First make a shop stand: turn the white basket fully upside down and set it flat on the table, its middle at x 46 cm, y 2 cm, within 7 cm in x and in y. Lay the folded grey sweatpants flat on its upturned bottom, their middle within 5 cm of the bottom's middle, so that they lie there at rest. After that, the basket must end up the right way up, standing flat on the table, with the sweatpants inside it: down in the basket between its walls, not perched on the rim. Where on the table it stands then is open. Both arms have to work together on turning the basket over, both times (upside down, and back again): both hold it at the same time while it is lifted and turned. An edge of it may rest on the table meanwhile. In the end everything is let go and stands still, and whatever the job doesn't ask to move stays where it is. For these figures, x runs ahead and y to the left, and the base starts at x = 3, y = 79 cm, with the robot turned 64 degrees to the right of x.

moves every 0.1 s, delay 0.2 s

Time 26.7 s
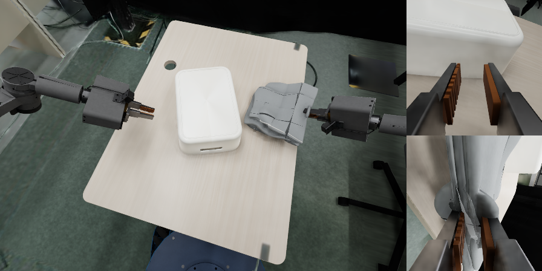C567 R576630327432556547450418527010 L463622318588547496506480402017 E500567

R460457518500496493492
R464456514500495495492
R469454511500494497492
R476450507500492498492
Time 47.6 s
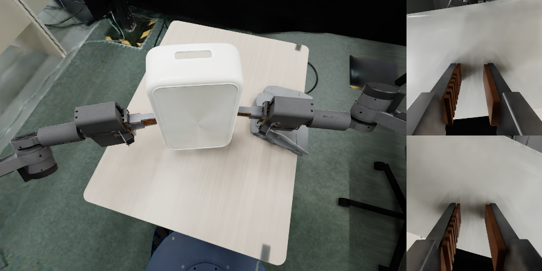C567 R521607313401503513494402480018 L473606307598505521496600497017 E500567

R498499498 L502498498
R498499498 L502498498
R498498498 L502498498
R498498498 L502498498
R498499498 L502498498
R498498497 L502498498
R498498497 L502498498
R498498498 L502498498
R497498496505497500500 L501498495505502500500
R495498492510494500500 L499497492510505500500
R494500490513492500500 L498500491513507501500
R493502490515491500500 L497503490515508502500
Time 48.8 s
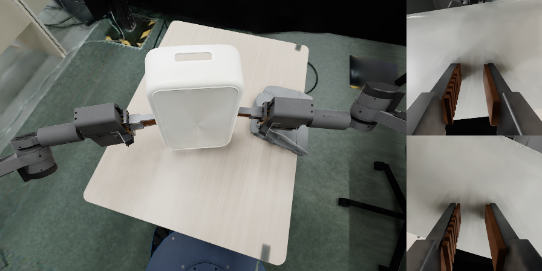C567 R518608311400503509495404473018 L470607306598504518495600505017 E500567

R493504490516491499500 L497504489516508503500
R493504489516491498500 L497504490516508504500
R494505490516492498500 L497505491515507504500
R495505490516492498500 L496505491515507504500
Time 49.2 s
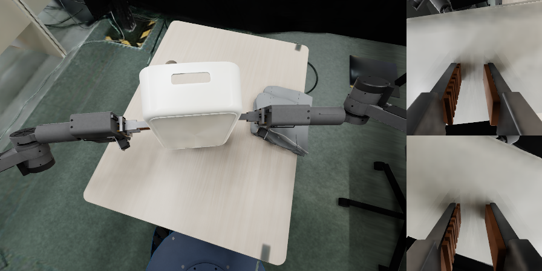C567 R517610308400504500496412453018 L468609303599505509493596525017 E500567

R495506491516492497500 L496506490515508505500
R495506491516492496500 L497506491516508505500
R495506492516493496500 L497507492516507505500
R496507493516493496500 L497508493515506506500
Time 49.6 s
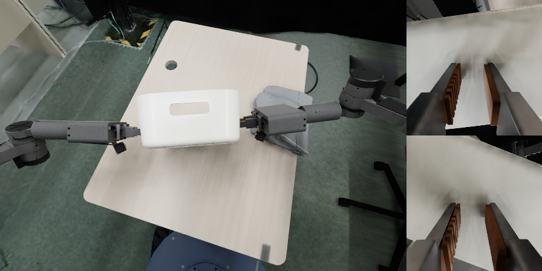C567 R516613305401511489499426433018 L466611299599511500490587548017 E500567

R496505493516494495500 L497506494515506506500
R495503493516494495500 L498504494515506506500
R496504494516495495500 L498504494515506507500
R497504495516496495500 L498504494515505507500
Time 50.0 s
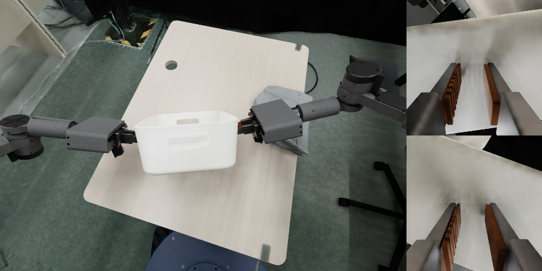C567 R517616302404524482503447415018 L466615295597522494488570570017 E500567

R497504495516496495500 L498505495516504507500
R497505496517497495500 L499506496516504508500
R497506496517498495500 L499506496516504508500
R497507496516498496500 L499507497516503507500
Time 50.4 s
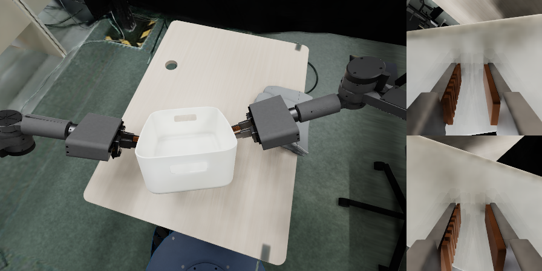C567 R516619300408536484504470405018 L465618293593535495486550585017 E500567

R497508497517498496500 L499508497516502507500
R497509497517499496500 L499509498516502507500
R498511498517500496500 L500511498516501506500
R498512498516500497500 L501512498516501506500
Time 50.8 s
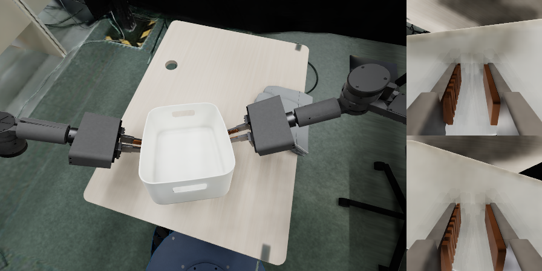C567 R515622300411545493506496400018 L463622293589546501485526595017 E500567

R498507497509500499500 L501507498509501503500
R498507498507500500500 L501506499507500502500
R498510499510500500500 L501510499509500503500
R498512498511501499500 L501513498511500503500
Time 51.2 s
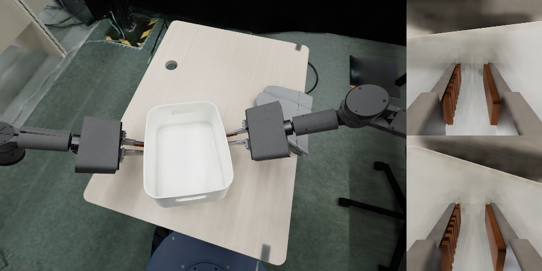C567 R515626300413549501506513401018 L463626293586551509485509598017 E500567

R498513497508501500500 L502513499509500502500
R498513498506500501500 L502512499506500501500
R499513498506500501500 L502512499506500501500
R498508498503500500500 L502508499503500500500
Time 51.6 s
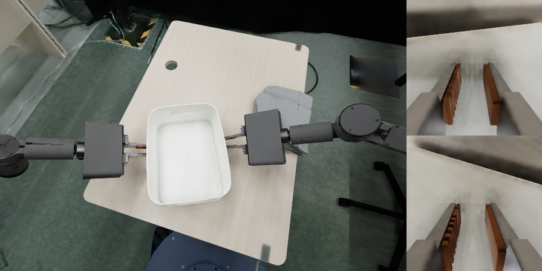C567 R515633300413549509507529404018 L463632294583552517485492599017 E500567

R498506498501500500500 L502506498501500500500
R498507498 L502507499
R504504499 L496503499
R510500499 L491499497
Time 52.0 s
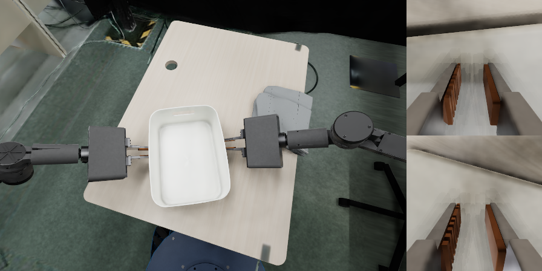C567 R515636300413549511506532406018 L463635294583553519485488598017 E500567

R507499500 L494499498
R515487502 L485488499
R525475503 L474475497
R535471506 L465471497
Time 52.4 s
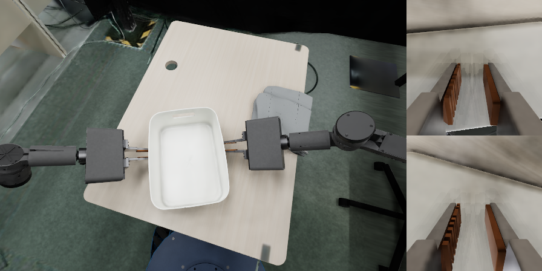C567 R518634298413548509507531405018 L460634291584552517486490599017 E500567

R538471506 L462471497
R523483505 L477483499
R506495502 L493495500
L501500500
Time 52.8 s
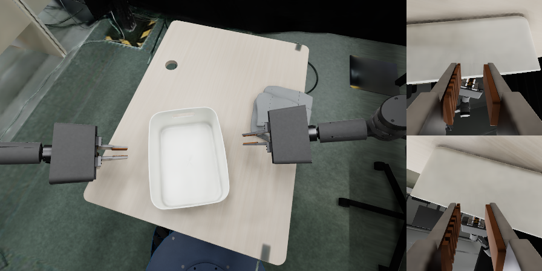C567 R530624300413548510507531405018 L448624290584552518486490598017 E500567

R499500500
hold
hold
hold
